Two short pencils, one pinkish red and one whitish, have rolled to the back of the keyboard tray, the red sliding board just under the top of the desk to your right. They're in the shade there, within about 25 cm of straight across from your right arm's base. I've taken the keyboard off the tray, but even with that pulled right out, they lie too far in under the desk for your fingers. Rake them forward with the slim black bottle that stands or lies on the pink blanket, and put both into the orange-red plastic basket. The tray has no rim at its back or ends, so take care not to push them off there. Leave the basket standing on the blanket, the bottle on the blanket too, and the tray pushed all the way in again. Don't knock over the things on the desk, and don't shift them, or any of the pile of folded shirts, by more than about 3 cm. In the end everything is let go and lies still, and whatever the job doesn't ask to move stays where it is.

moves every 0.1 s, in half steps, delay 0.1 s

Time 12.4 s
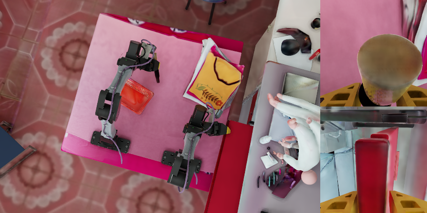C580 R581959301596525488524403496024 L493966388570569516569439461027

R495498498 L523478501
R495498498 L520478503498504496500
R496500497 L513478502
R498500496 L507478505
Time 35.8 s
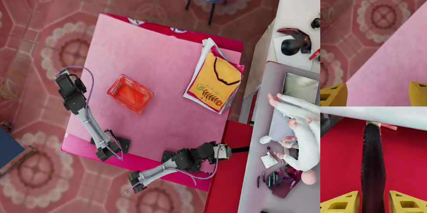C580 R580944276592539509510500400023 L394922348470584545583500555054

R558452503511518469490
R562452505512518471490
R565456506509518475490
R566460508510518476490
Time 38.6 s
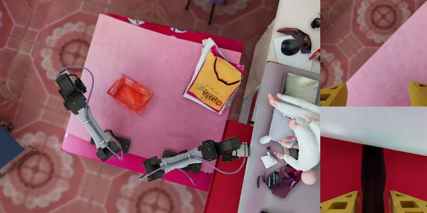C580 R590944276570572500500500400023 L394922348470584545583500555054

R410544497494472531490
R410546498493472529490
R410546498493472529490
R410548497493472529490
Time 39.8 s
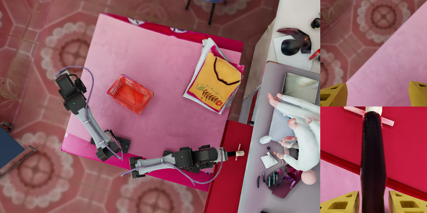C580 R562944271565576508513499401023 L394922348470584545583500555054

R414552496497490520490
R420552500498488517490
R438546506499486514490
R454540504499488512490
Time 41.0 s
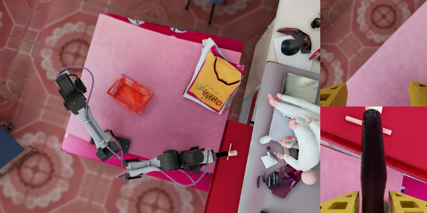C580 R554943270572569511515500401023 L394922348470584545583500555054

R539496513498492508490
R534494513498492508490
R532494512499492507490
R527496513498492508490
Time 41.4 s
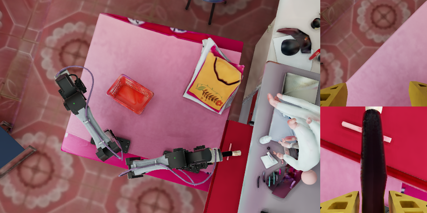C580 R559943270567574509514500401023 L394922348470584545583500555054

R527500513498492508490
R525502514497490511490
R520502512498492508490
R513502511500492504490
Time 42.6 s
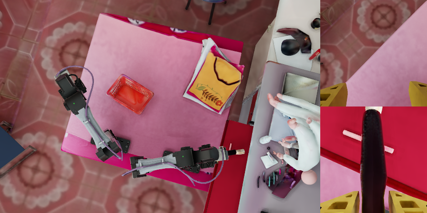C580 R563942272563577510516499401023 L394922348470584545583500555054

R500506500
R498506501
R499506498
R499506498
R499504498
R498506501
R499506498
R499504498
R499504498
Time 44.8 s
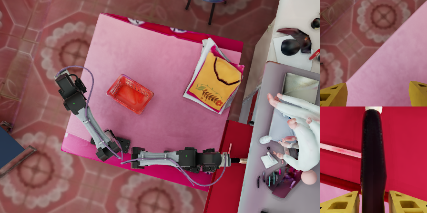C580 R568945264565576498498499400023 L394922348470584545583500555054

R528492437497534474490
R526490438496532475490
R521488438495530473490
R520486439493528474490
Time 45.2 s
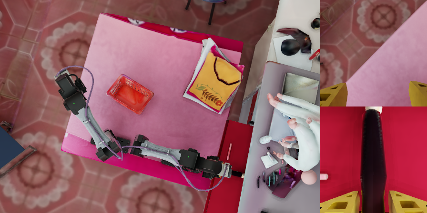C580 R571948252568571482475499403023 L394922348470584545583500555054

R517482443490526473490
R519478447489522472490
R520468457486516466490
R522460465484512461490
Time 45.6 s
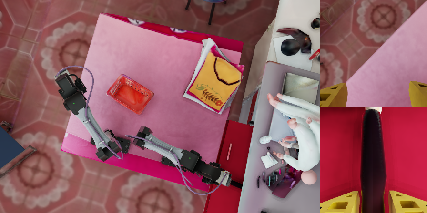C580 R572950243569566469459499409023 L394922348470584545583500555054

R525452480480504459490
R525446487478500455490
R524442489480500454490
R523440492479500452490
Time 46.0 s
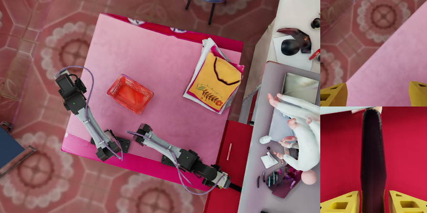C580 R574948239576552462456498410023 L394922348470584545583500555054

R525436491480500454490
R527424488477502453490
R536414483480502454490
R543410479481504456490
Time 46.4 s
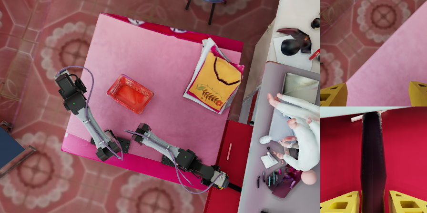C580 R575949238580544459456498410023 L394922348470584545583500555054

R552412479485502460490
R558420478487502464490
R557432476491502471490
R554444478491504475490
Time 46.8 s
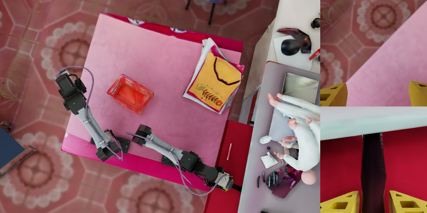C580 R581947236583539460457498410023 L394922348470584545583500555054

R548458479494504480490
R542470482497504486490
R531494486504506498490
R520516491510506510490
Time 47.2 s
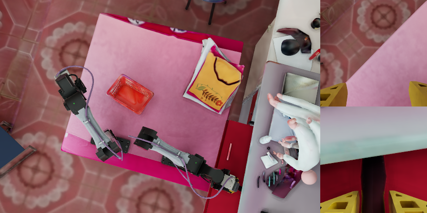C580 R588948234583539460458498409023 L394922348470584545583500555054

R508520498514506522490
R500514500517506527490
R490514503521506534490
R483518507523506542490
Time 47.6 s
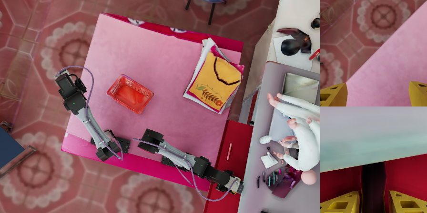C580 R591951233579549463458498409023 L394922348470584545583500555054

R479520507522506540490
R475522509521506539490
R461528516521506539490
R451534522522506540490
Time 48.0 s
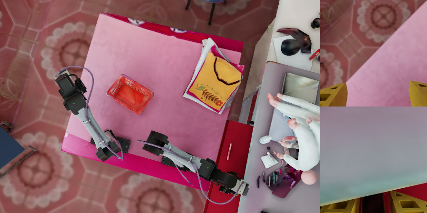C580 R592949233573559466458499409023 L394922348470584545583500555054

R438534529522506540490
R429530534520506541490
R425526534518506538490
R423524535517506536490
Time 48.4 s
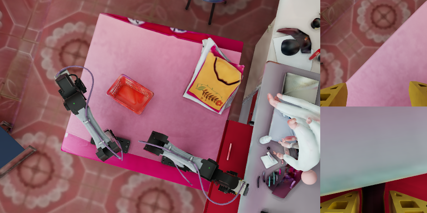C580 R590947234568566468458499409023 L394922348470584545583500555054

R418522537515506533490
R414520539514506531490
R413518540513506529490
R414516539512506526490
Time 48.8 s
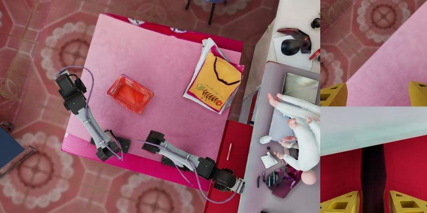C580 R583948237562573471458500409023 L394922348470584545583500555054

R413514538511506524490
R412514539510506522490
R412512539510506522490
R412512539510506522490
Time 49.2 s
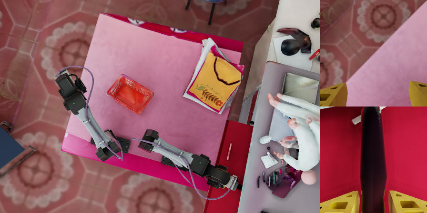C580 R574949242559576473458500409023 L394922348470584545583500555054

R412512539509506520490
R412510539508506519490
R412510539507506517490
R413508536506506515490
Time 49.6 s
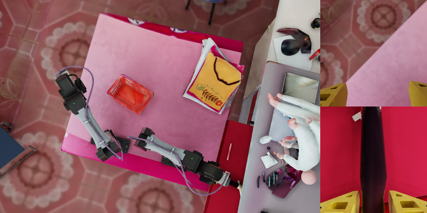C580 R566949246557578474459500409023 L394922348470584545583500555054

R413510536505506513490
R413512536505506513490
R413514536504506512490
R412516534505506509490
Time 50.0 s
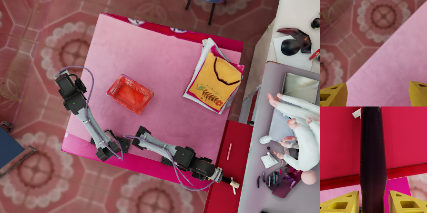C580 R557949251557578474459500409023 L394922348470584545583500555054

R419514530503508505490
R426512524502508504490
R447504515498508501490
R461496507496508497490
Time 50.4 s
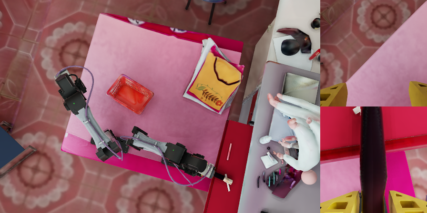C580 R550950255558577474459500409023 L394922348470584545583500555054

R484484500493506488490
R503472496490502481490
R518462491490502478490
R530454484488500477490
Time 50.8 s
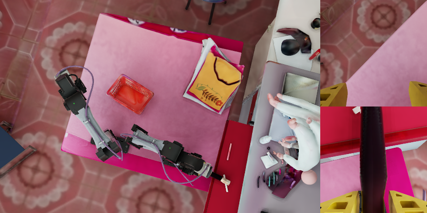C580 R548950254560575471456500410023 L394922348470584545583500555054

R536454483491500484490
R538458482496500493490
R534464484500500500490
R529462487
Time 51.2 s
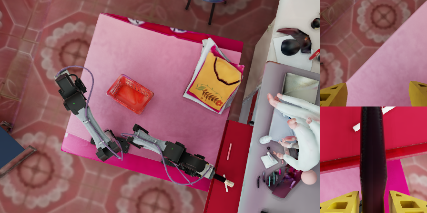C580 R552948252561573470456500410023 L394922348470584545583500555054

R526462488498500496490
R521464489498500496490
R522468490500500500490
R520472491500500500490
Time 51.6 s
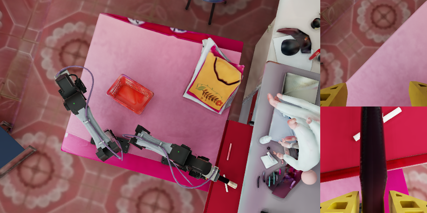C580 R555946250558577472456500410023 L394922348470584545583500555054

R516472491499500498490
R512472493498502496490
R509472495497502495490
R507472496496502493490
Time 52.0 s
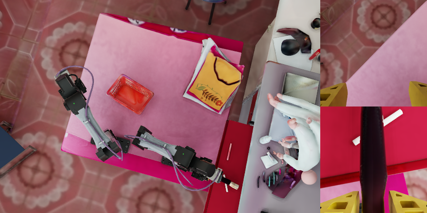C580 R557946250554580473457500410023 L394922348470584545583500555054

R505474497495502491490
R504474495495502491490
R504474495497504490490
R502478495496504493490
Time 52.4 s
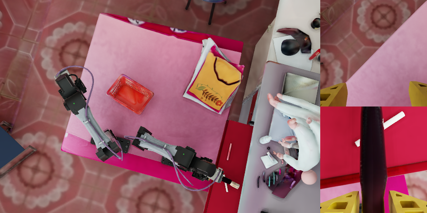C580 R558945250555579474458500409023 L394922348470584545583500555054

R501486497497502495490
R498494496
hold
hold
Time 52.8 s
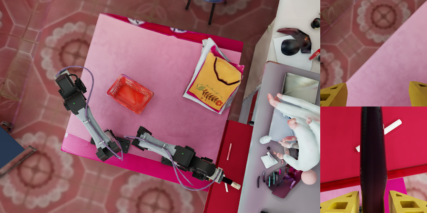C580 R558943249557577473457500410023 L394922348470584545583500555054

R493502504501502502490
R488504507502502504490
R478504519505498504490
R470504532505492504490
R469500548505480502490
R473496555505472497490
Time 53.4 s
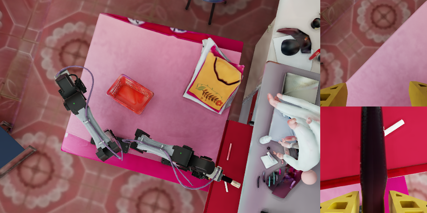C580 R558942252560576475461501408023 L394922348470584545583500555054

R480496552507470496490
R489498547507468496490
R496502552508466498490
R502502558510460497490
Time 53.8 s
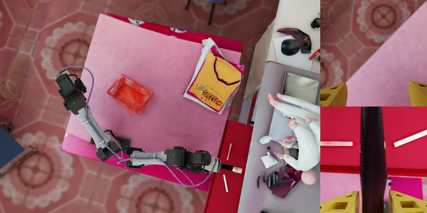C580 R557939262568573491482505402023 L394922348470584545583500555054

R505502568510458497490
R508502569511460494490
R510504577511462494490
R510508574510470497490
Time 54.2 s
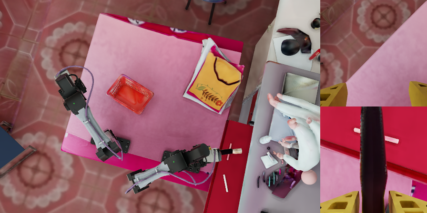C580 R557938275568571518515511402023 L394922348470584545583500555054

R513516545504490500490
R509526545502490504490
R500530555501486502490
R495528555499480503490
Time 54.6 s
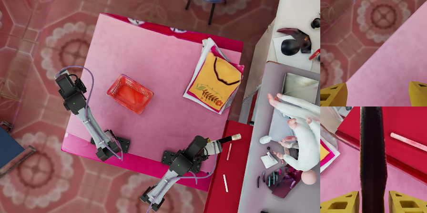C580 R557937285565568534531517406023 L394922348470584545583500555054

R487532559497478504490
R484534559496480502490
R475536559496476500490
R468540558496478500490
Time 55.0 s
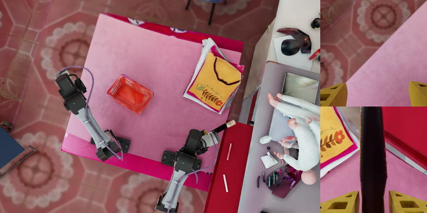C580 R552939296556568547549519415023 L394922348470584545583500555054

R465540553496480497490
R462542552495480498490
R457546546494480497490
R453548544494480494490
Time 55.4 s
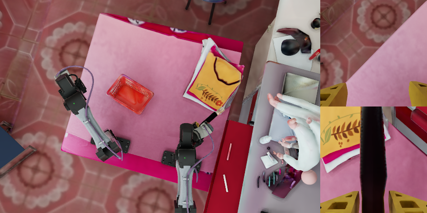C580 R544943306545568558563521425023 L394922348470584545583500555054

R443552542494478494490
R469540526496490493490
R468542520496492493490
R459546517497488490490
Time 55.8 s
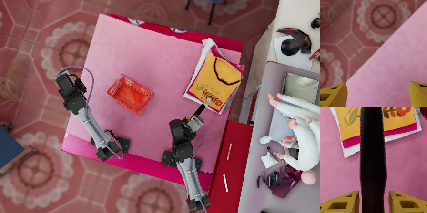C580 R534947314535568564574522436023 L394922348470584545583500555054

R443556521494480489490
R439564517493480488490
R443564513495482487490
R443564508498482488490
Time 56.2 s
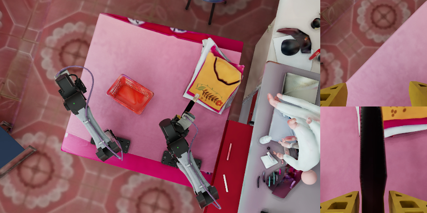C580 R522953318526569568583521448023 L394922348470584545583500555054

R468550504501490488490
R471554497500492487490
R467560493499490485490
R456574490497484481490
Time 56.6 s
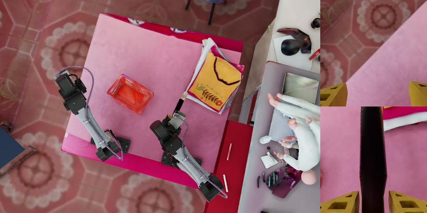C580 R512960319518568571588520457023 L394922348470584545583500555054

R476562490498490483490
R487564484498490483490
R492566481498490480490
R489576476495486478490
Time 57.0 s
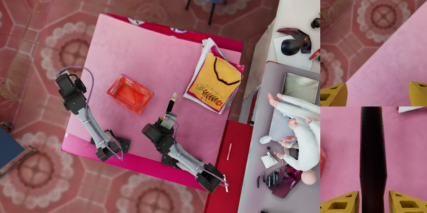C580 R503968318513569571593517466023 L394922348470584545583500555054

R504560482496492480490
R517554486498496480490
R523548488499498482490
R525552484498498479490
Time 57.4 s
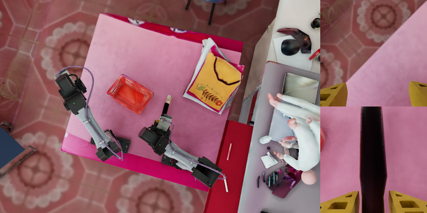C580 R499976316511570570595513472023 L394922348470584545583500555054

R528546485498498479490
R535538485498500479490
R540534485498502479490
R543536483497502477490
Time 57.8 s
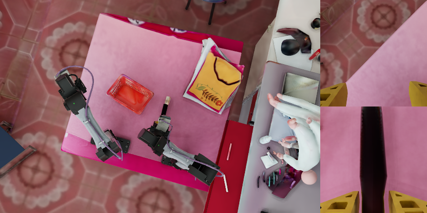C580 R498981316511571570596511474023 L394922348470584545583500555054

R545536482496502475490
R545534482496502475490
R545532482496502475490
R547530482496502475490
